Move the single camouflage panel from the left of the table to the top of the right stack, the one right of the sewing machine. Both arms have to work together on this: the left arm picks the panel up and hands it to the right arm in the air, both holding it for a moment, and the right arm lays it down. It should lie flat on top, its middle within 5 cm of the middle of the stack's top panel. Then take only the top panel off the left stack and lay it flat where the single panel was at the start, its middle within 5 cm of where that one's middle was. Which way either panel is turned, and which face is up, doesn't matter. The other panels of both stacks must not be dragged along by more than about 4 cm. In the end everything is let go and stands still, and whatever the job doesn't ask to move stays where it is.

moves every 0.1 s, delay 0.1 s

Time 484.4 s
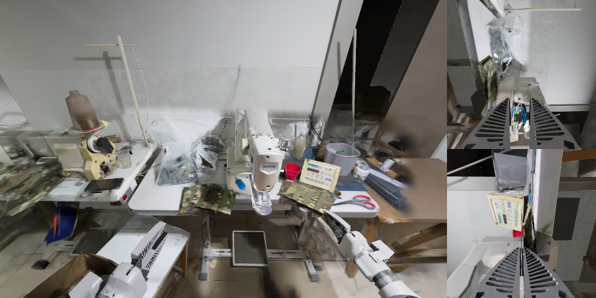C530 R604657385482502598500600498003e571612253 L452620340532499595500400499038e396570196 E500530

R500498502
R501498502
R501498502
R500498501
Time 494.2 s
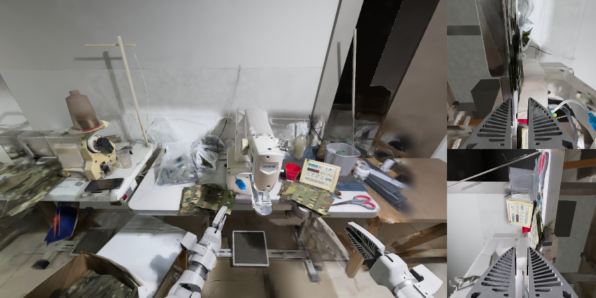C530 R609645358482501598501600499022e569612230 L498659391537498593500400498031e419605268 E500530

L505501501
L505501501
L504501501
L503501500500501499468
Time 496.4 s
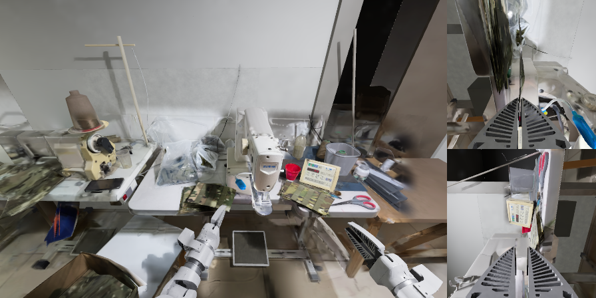C530 R609645358482501598501600499022e569612230 L497651388539499592499400499002e412603264 E500530

L487496499
L488497499
L489497499
L490497499
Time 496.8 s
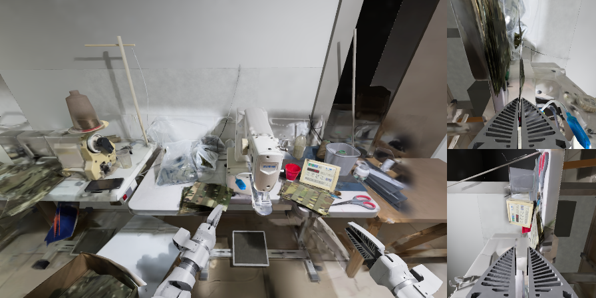C530 R609645358482501598501600499022e569612230 L493649387539498592500400499002e408601263 E500530

L490498500
L490498500
L491498500
L493499501
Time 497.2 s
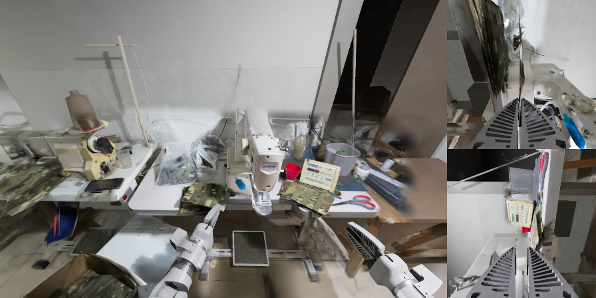C530 R609645358482501598501600499022e569612230 L491647386539499592500400499002e406600262 E500530

L493499501
L492498501
L492499501
L493499501
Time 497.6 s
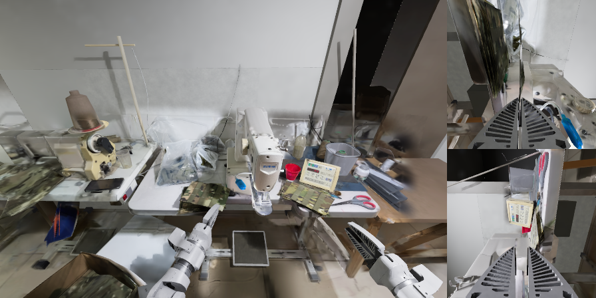C530 R609645358482501598501600499022e569612230 L490647386539499592500400499002e405599261 E500530

L494499501
L494499501
L494499501
L494499501
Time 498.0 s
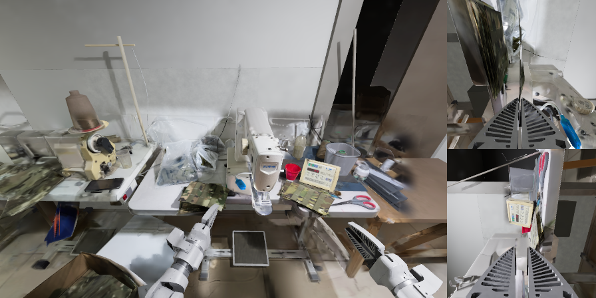C530 R609645358482501598501600499022e569612230 L489646385539499592500400499002e404599261 E500530

L494499501
L494499501
L494499501
L493499501
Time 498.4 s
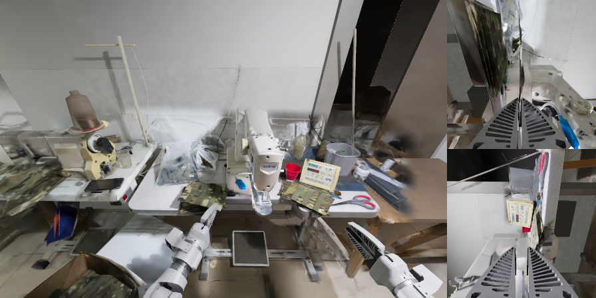C530 R609645358482501598501600499022e569612230 L488646385539499592500400499002e403598260 E500530

L494499501
L494499501
L495499501
L496499501
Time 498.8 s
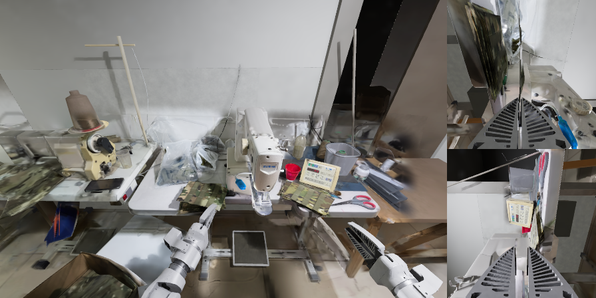C530 R609645358482501598501600499022e569612230 L487645385539499592500400499002e403598260 E500530

L496500501
L496500502
L496500502
L496500502
L497500502
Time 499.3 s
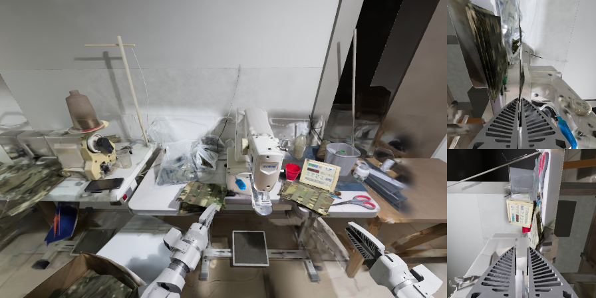C530 R609645358482501598501600499022e569612230 L487645385539499592500400499002e402598260 E500530

L498500501
hold
hold
hold
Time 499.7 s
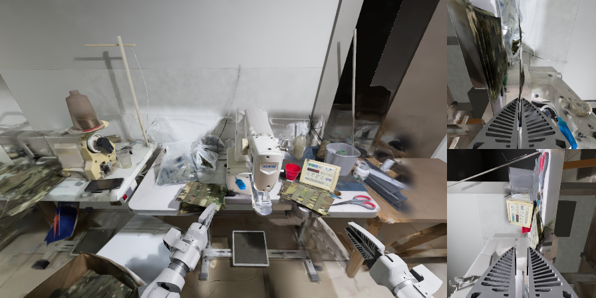C530 R609645358482501598501600499022e569612230 L486645385538499592500400499002e402598260 E500530

hold
L497500501
L494500501
L490500500501499500498
L488501499
L488503498
